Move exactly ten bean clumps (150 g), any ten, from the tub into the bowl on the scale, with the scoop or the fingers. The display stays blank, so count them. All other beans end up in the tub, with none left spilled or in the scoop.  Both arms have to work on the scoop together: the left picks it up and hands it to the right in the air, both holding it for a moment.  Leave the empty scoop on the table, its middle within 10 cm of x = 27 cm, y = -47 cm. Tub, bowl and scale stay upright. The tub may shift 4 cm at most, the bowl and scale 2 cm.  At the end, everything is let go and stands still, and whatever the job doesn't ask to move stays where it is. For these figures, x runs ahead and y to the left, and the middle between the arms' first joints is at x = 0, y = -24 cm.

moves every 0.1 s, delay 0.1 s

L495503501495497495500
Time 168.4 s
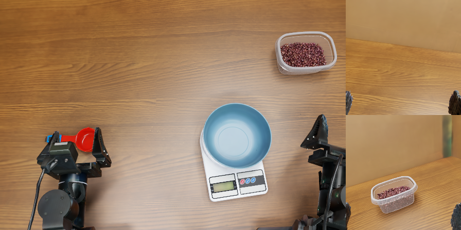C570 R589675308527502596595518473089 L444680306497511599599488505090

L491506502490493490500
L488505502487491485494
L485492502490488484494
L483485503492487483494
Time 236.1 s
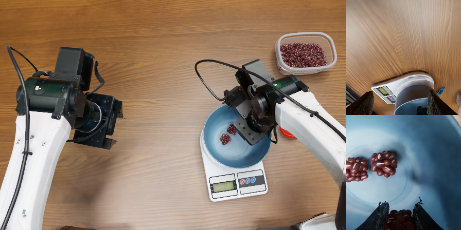C570 R544706312499600503578499563019 L466677306529595509521484596048

R498505495497500499514
R498502495497500499514
R499489498497500499510
R500476501497500499500
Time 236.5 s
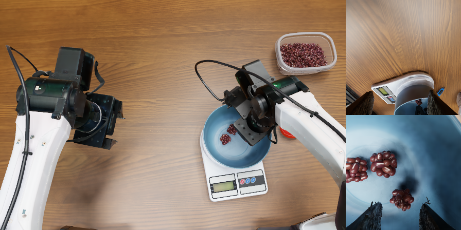C570 R545706310500600500578500563031 L466677306529595509521484596048

R501464511
R502459518
R510468526504505502500
R516478533505511502500
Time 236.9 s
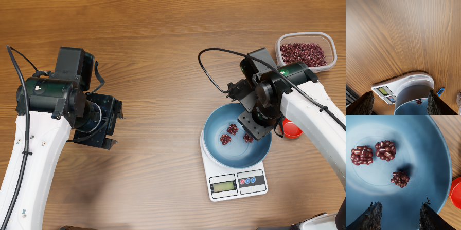C570 R547694314500600501579500561031 L466677306529595509521484596048

R521490535504514502500
R522499535502515502500
R523505534501514501500
R523505537502515502500
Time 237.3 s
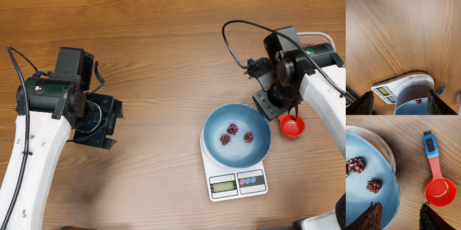C570 R555692324499600506588498548031 L466677306529595509521484596048

R524505537502513502500
R525505537502512502500
R525507536502511502500
R525508536502510502500
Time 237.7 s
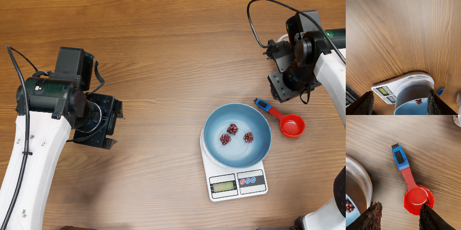C570 R565693336499600509594497535031 L466677306529595509521484596048

R526509535501510502500
R526509535501509503500
R526510535502509503500
R525510535502509503500
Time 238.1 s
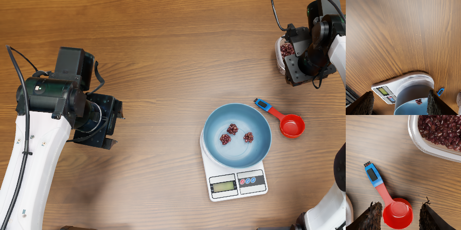C570 R576695346501599512597497524031 L466677306529595509521484596048

R524510535502508503500
R524510535502508504500
R523511533501508504500
R519511528501508504500
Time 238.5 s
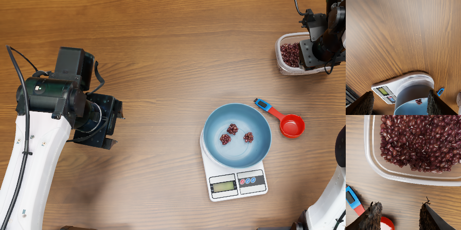C570 R586696357501599516599496516031 L466677306529595509521484596048

R514511522500507504500
R506509514499505504500
R504508513499504504500
R504508513499504504500
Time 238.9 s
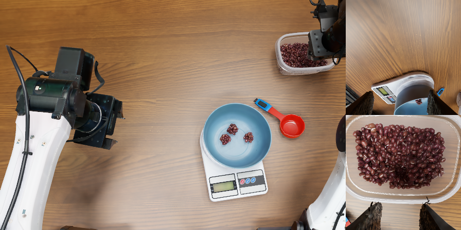C570 R591697362502599517599497511031 L466677306529595509521484596048

R505509513499504504500
R505510511499504504500
R503510509499503503500
R502510509499503503500
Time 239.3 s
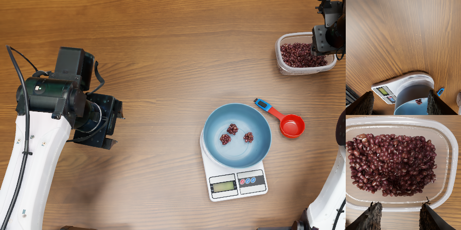C570 R594697365502598518600497508031 L466677306529595509521484596048

R502510509499503504500
R503510509499504504500
R501510507498503504500
R498509505498502503500
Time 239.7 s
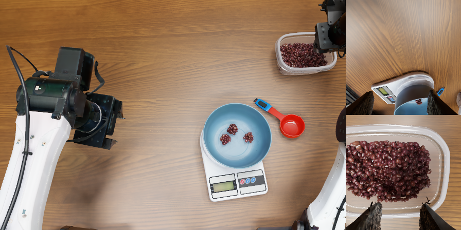C570 R596698367502598518600497506031 L466677306529595509521484596048

R496509504499502503500
R496509503499501503500
R496509503499501503500
R496509503498501503500
R496509503499501503500
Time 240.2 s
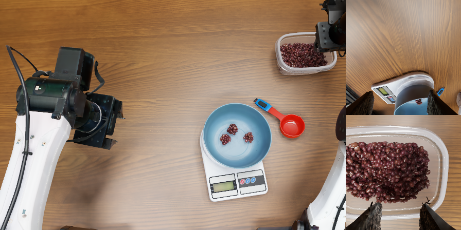C570 R595698368501598518600498505031 L466677306529595509521484596048

R497506502
R497502501
R499500501
hold
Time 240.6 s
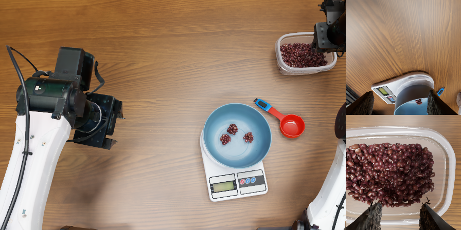C570 R595700368499599517600500505031 L466677306529595509521484596048

hold
hold
R495507509499500499500
R491513517
R487520520497500498500
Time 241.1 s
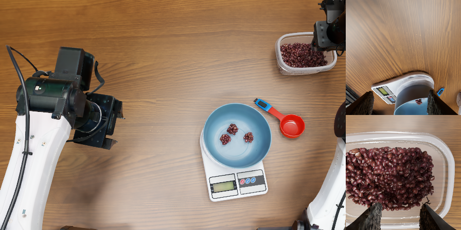C570 R595701371499598518600500504031 L466677306529595509521484596048

R483522520496499498500
R484520522497499497500
R488518521498500496500
R494511514498500496500
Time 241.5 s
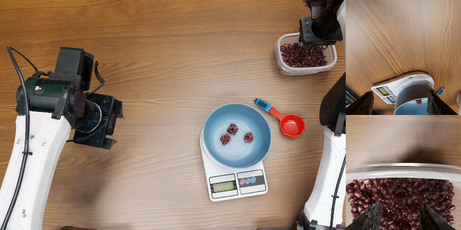C570 R588709379498599514600501506031 L466677306529595509521484596048

R498511505498500497500
R501512501497500497500
R502513499497500497500
R501516497496500498500
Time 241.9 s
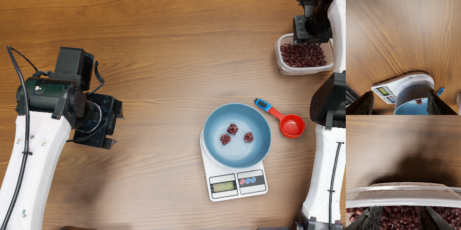C570 R587713380499599512600501505031 L466677306529595509521484596048

R501516497496500498500
R500516496496500498500
R500516496496500498500
R500515496496500498500
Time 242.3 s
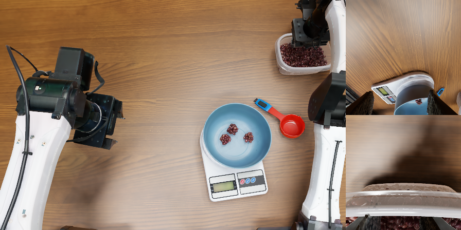C570 R588715380499600510600501505031 L466677306529595509521484596048

R500517495496500498500
R499519495496500498500
R499517494496500498500
R499514494496500498500
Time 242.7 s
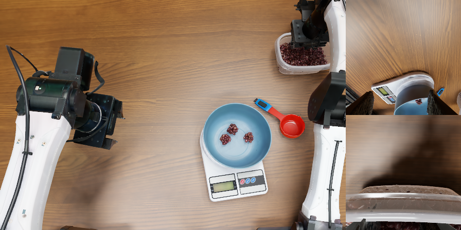C570 R588717380498600509600501505031 L466677306529595509521484596048

R499512494496500498500
R499512494496500498500
R500512494496500498500
R500512494496500498500
R499511494496500498500
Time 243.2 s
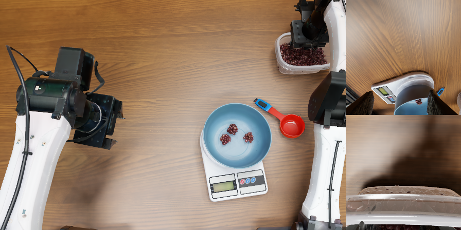C570 R587717379499600509600501505031 L466677306529595509521484596048

R500510495496499498500
R500510495497499498500
R500510496497499498500
R500510496497499499500
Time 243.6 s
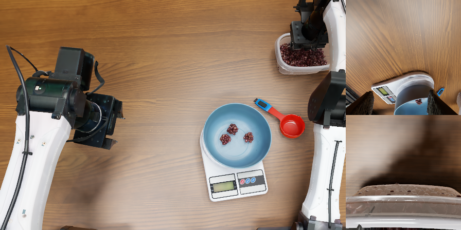C570 R587718379499600508600501505031 L466677306529595509521484596048

R500509497497499499500
R500509497497499499500
R500509498
R500509498
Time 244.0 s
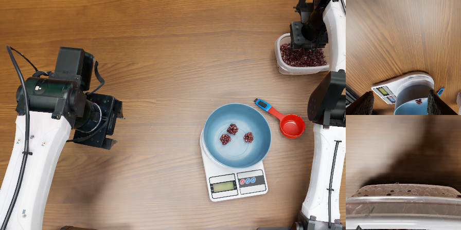C570 R587718379499600507600500505031 L466677306529595509521484596048

R500509498
R500509498
R500509498
R500509498
R500509498
R500509498
R500509498498500499495
R500509498498500499495
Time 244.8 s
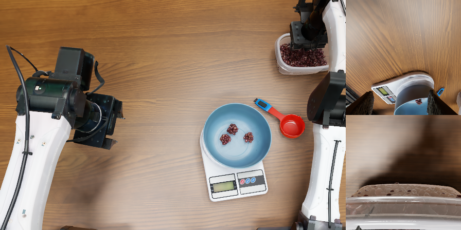C570 R587718379500600507600500505030 L466677306529595509521484596048

R500509497498500499491
R501509497498500500493
R501507498498500500486
R502503499500500500489
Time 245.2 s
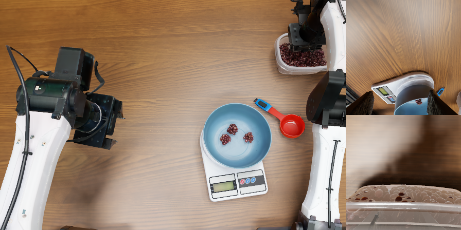C570 R587720378500600506600500506019 L466677306529595509521484596048

R503502500500500500492
R502503499500500500492
R503489503503500499492
R504475506505500499490
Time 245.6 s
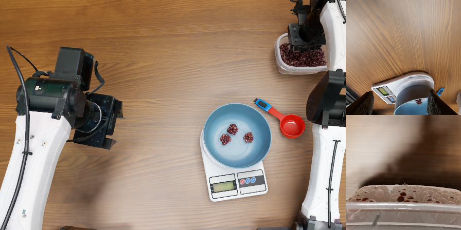C570 R587720378500600506600500506019 L466677306529595509521484596048

R503462504508500499490
R503450503512500499490
R499444491511500500490
R496438480510500501490
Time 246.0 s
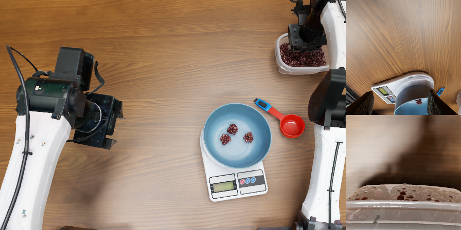C570 R587719377500600507600499506019 L466677306529595509521484596048

R495439481510500501490
R495445488510500501490
R496455493509500501490
R497461495508500502490
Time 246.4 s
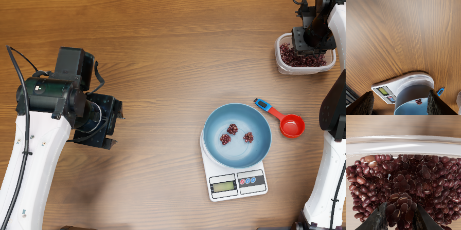C570 R586711370501600509600499506019 L466677306529595509521484596048

R497462496508500502490
R497459497509500502490
R496457498510500502490
R496457499510500502490
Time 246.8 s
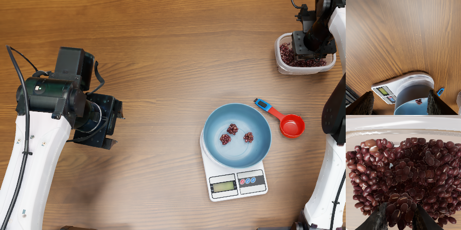C570 R585711367501600508600499506019 L466677306529595509521484596048

R496459501509500502490
R497461503509500502490
R497463503509500502490
R497463503509500502490
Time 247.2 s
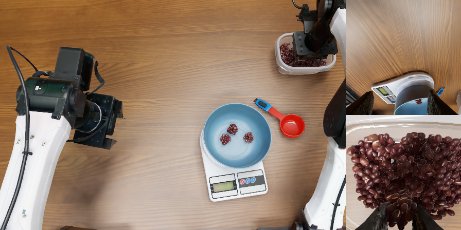C570 R585710366501600509600499506019 L466677306529595509521484596048

R497463504509500502490
R497463505509500502490
R498466505508500502490
R498474503506500501490
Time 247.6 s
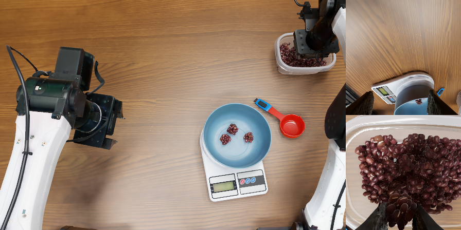C570 R585704367500599514600500506019 L466677306529595509521484596048

R499485502504500501490
R500493501
R500498501
hold
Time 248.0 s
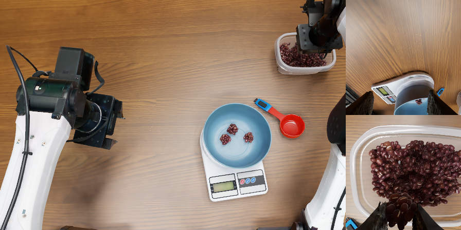C570 R584701367499599517600500506019 L466677306529595509521484596048

hold
R493497489499497499490
R485493477498493499490
R479491468497491498490
R475490467498488498490
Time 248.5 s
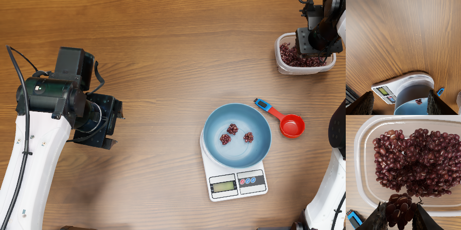C570 R581698361498599515600501509019 L466677306529595509521484596048

R475493466498487498490
R477496465497487497490
R478496465496487497490
R478496466496486497490
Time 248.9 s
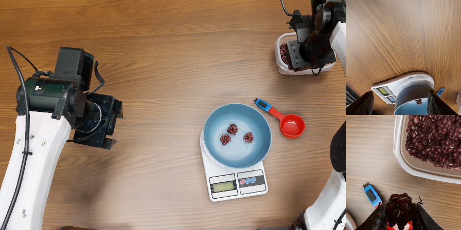C570 R572694350497599513598500520019 L466677306529595509521484596048

R479497464496486497490
R479498463496486497490
R479499462495486497490
R479499462495486497490
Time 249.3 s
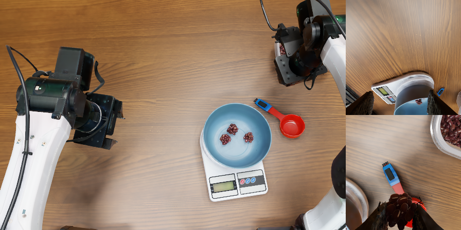C570 R564690339496599511594500533019 L466677306529595509521484596048

R479501462495486496490
R479502462495486496490
R480504462494485496490
R481505462494485496490
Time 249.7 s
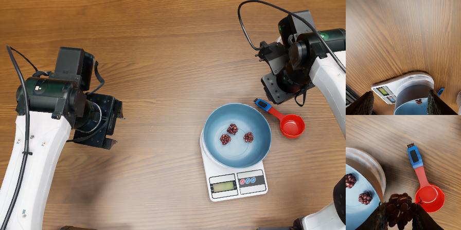C570 R555688327496600507589501546019 L466677306529595509521484596048

R482508462494484495490
R482510462494484495490
R484518465495487495490
R486526468496490496490
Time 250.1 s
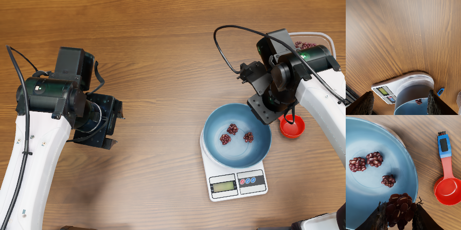C570 R547689315497600502581502559019 L466677306529595509521484596048

R489535473497495496490
R491539477498498497490
R493541478498500496490
R494542478498501496490
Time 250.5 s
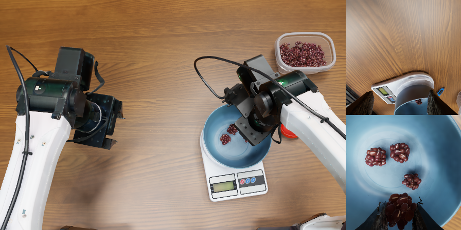C570 R541700307497600502577502564019 L466677306529595509521484596048

R498530484498502496490
R503518489497502496490
R505509496499502497490
R505509497499501497490
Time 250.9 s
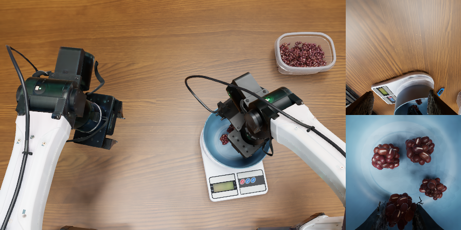C570 R540706304497600501578502563019 L466677306529595509521484596048

R505509497499500497490
R505508497499500497490
R505505497499500497514
R505502497499500497514
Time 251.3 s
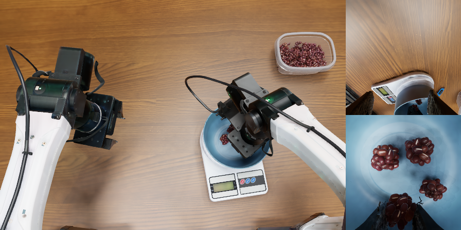C570 R540706304497600501578502563022 L466677306529595509521484596048

R509491504499500497510
R512481511
R513470521
R513466528503498499500
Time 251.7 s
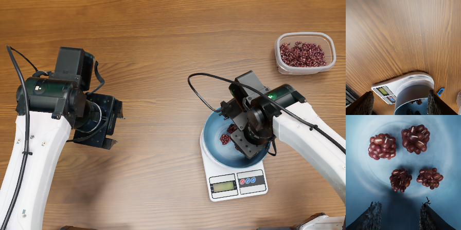C570 R542701305499600499579502561031 L466677306529595509521484596048

R517472529502499499500
R519478532502500499500
R522490535501504499500
R524497536501507499500
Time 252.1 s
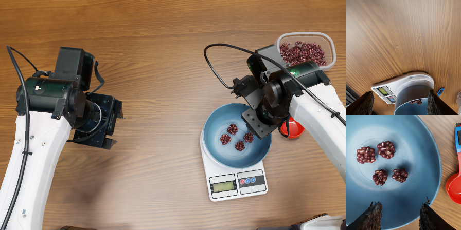C570 R548691315497600503582501558031 L466677306529595509521484596048

R526502536501509499500
R526505536501510499500
R526506536501510499500
R527507537502510500500
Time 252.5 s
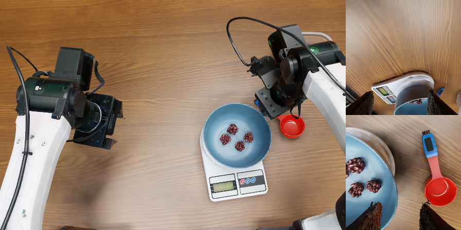C570 R556691325497600505588500547031 L466677306529595509521484596048

R528508537502510500500
R528509536502511500500
R528510536502510500500
R529511535501510500500
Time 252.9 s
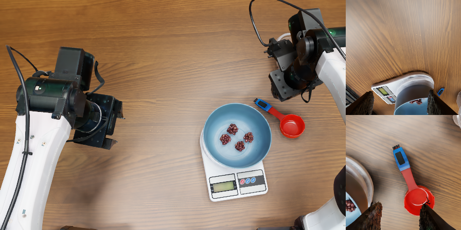C570 R565692336498600509593499536031 L466677306529595509521484596048

R530512535501511500500
R530512535501511500500
R530513534501511501500
R530513535502511501500
